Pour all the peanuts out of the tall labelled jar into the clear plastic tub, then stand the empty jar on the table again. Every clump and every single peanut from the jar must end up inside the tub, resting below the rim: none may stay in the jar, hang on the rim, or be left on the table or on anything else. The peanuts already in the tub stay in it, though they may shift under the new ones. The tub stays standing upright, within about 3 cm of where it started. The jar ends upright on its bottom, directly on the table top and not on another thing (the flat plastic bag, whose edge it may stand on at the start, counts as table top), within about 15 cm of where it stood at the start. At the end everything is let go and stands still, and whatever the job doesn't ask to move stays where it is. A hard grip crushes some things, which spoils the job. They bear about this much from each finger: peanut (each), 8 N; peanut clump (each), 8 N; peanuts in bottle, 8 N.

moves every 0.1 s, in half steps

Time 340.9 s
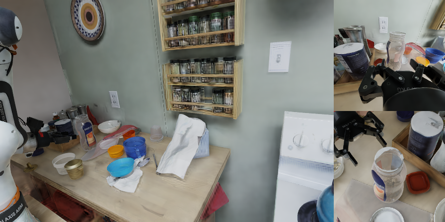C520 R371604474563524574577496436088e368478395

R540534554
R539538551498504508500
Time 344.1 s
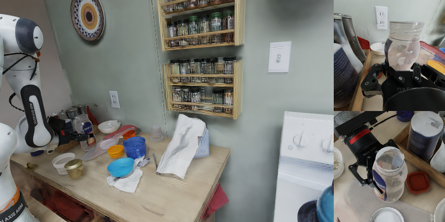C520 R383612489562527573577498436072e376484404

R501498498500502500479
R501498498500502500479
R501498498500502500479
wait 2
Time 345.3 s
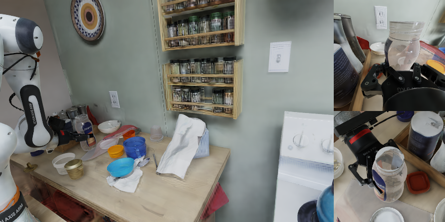C520 R383612489563528573576498435072e376484404

R491444487502500501490
R477428472511502512490
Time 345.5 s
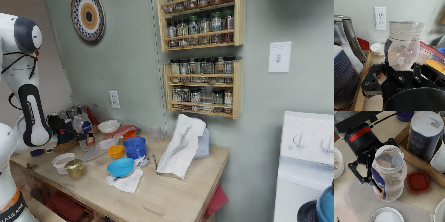C520 R382610489564528572575498434072e375483403

R467420457522504523490
R466432444530506532490
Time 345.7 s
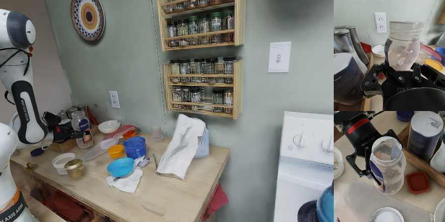C520 R379605487563528572574505433072e374480399

R470448439535508537490
R474462440536510540490
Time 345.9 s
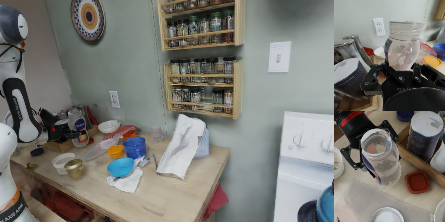C520 R376602483563528573571517432072e372477394

R473472444536510540490
R472476446538510540490
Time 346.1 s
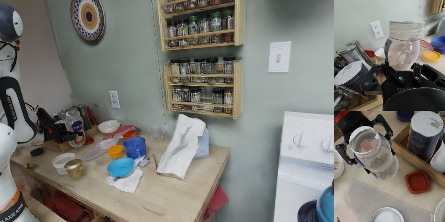C520 R374601480563528573566529431072e370475392

R469480449538510540490
R467480449540512541490
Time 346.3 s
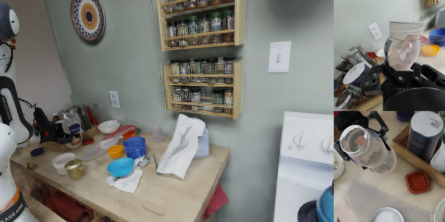C520 R372601476562529573560542432072e369474390

R467478451540512541490
R467476451541512539490
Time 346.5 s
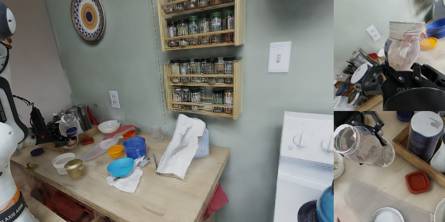C520 R370602474562530573554550433072e368474389

R468476453543512538490
R470476454543512538490
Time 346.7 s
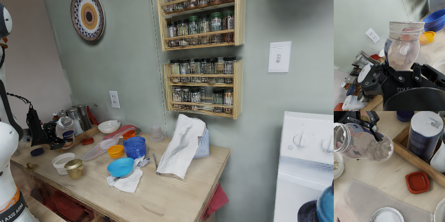C520 R366601470561530573544563437072e366473387

R470476454543510538490
R481478465532506526490
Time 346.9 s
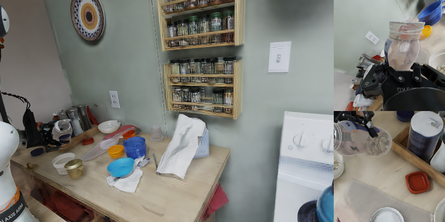C520 R363601467561530573536572441072e365473386

R484476470531506524490
R487476473529506521490
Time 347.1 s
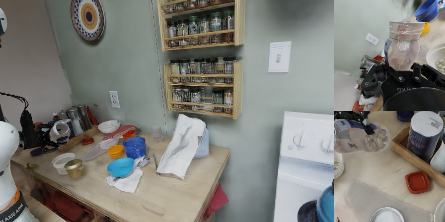C520 R362601465561530574532576443072e364473386

R486476475529506521490
R488478478525504516490
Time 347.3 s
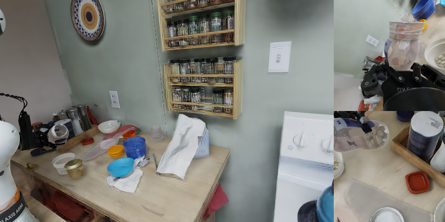C520 R360601464561530574525581447072e364473385

R491480481523504515490
R491482483523504513490
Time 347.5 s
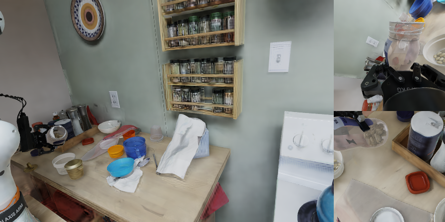C520 R359601462561530574521584450072e363473385

R491484483523504515490
R489486482523504515490
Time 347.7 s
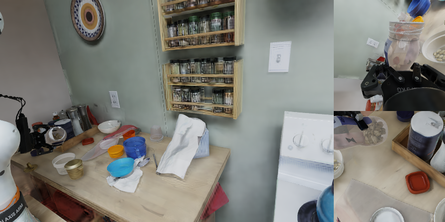C520 R359601462561529574517586453072e363472385

R489490482521504514490
R493490488518502509490
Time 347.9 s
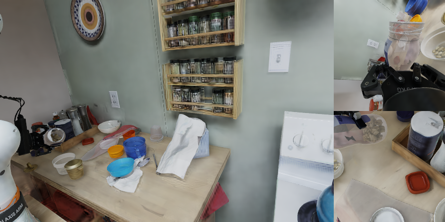C520 R358600461560529574514588455072e362472384

R497490491513500506490
R500492494510500503490
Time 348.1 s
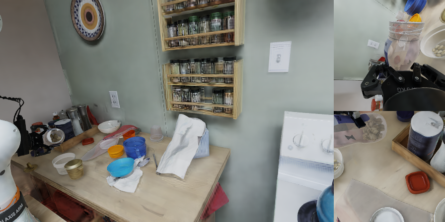C520 R357600460560528575512589457072e362472384

R502492494508500500490
R502492494508500500490
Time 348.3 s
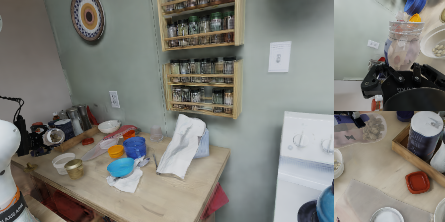C520 R357600460560528575511590457072e362472384

R502492494508500500490
R501494496506498500490
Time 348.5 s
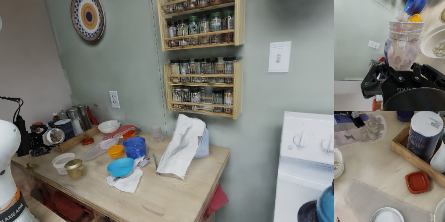C520 R357600460560527575511590459072e362472384

R501498496
R500498500
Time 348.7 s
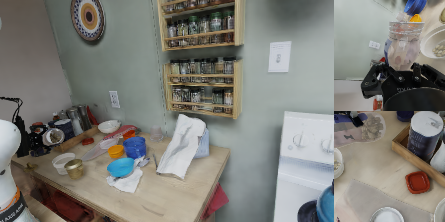C520 R358599459560526575511591459072e362472384

hold
hold
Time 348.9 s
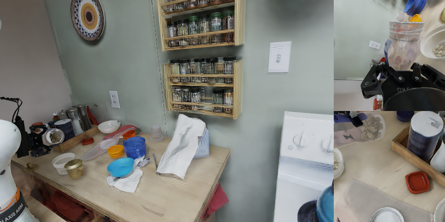C520 R357599459560526576511591460072e361472384

hold
hold
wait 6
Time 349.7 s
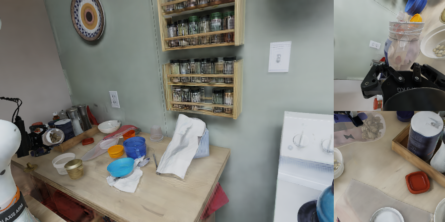C520 R357599460560526576512591460072e361472384

hold
hold
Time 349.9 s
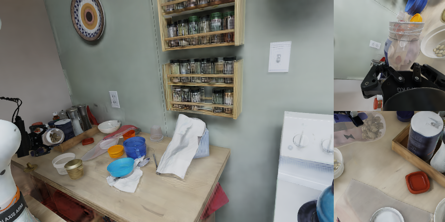C520 R357599460560526576512591460072e361472384

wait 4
R494508513509504513490
R488514528520510525490
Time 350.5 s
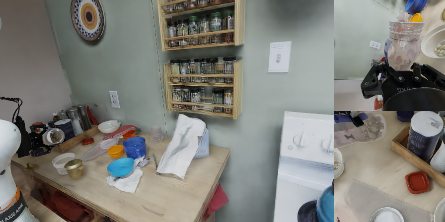C520 R357599460560525576511591461072e362472384

R485518537527514535490
R486524542530516540490
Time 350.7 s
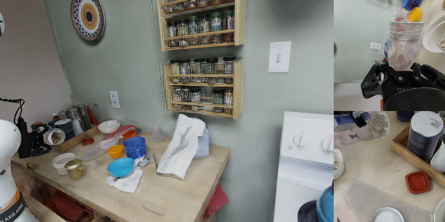C520 R357599463559525576500595469072e362474387

R489524538531516543490
R492520535531516543490
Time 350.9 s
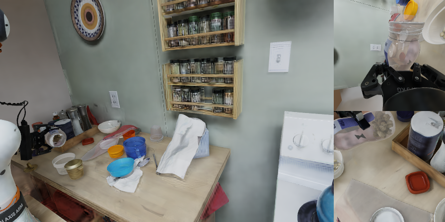C520 R356601466559525576489597477072e363475390

R496510526531516543490
R503502520530516540490
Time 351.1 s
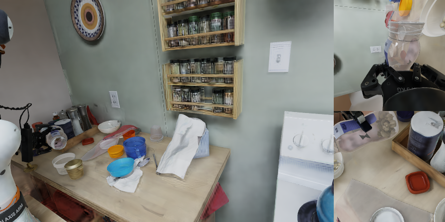C520 R356601468560526576478596485072e363476392

R507496512527514535490
R510494509526512533490
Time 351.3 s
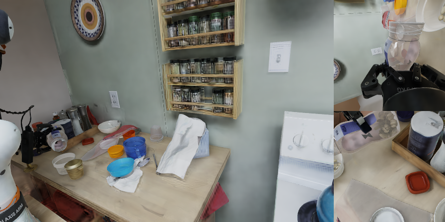C520 R356601469560526576469595493072e363476392

R513492506521510527490
R513490504520510525490
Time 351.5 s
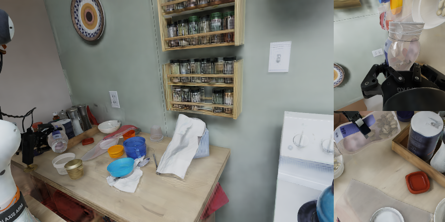C520 R357601469560525576462593499072e364476392

R515486500518508522490
R515484500517506520490
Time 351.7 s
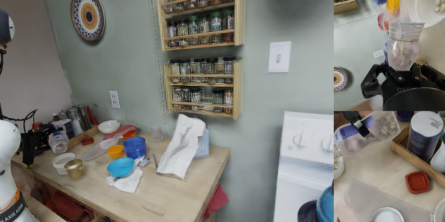C520 R357601469561525575457590504072e364476392

R516480496518506518490
R517480492518506518490
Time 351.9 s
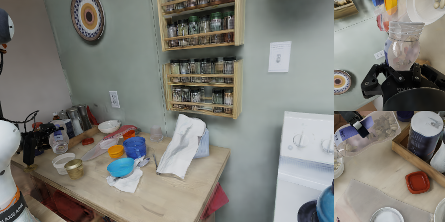C520 R358600470561525575454589507072e364476392

R518478489518504516490
R519478487518504516490
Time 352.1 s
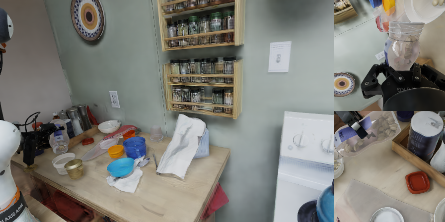C520 R359599469561524576450586513072e364475391

R521476485518504516490
R522474483519504514490
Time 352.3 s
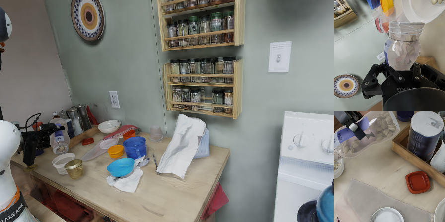C520 R360598469561523576447583518072e364475390

R522474483519504514490
R520474481519504514490
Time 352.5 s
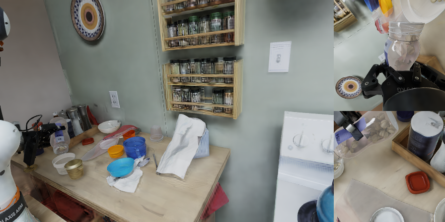C520 R361597468561522576444580522072e364474388

R520472481519504514490
R521472479521504513490
